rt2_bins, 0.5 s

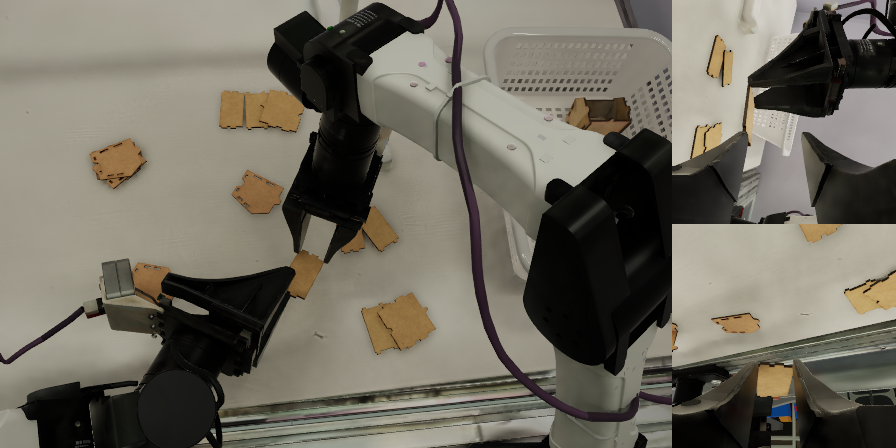R 243 -33 97, -23 9 -97, -35 -94 0, 30. L 183 11 131, 88 -41 -26, 24 -10 97, 44. Camera 21 5 719, 37 -9 -93, -2 -100 9

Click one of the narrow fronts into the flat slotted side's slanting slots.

0 134 131 130 129 127 125 199 128 128 128 128 128 128 126
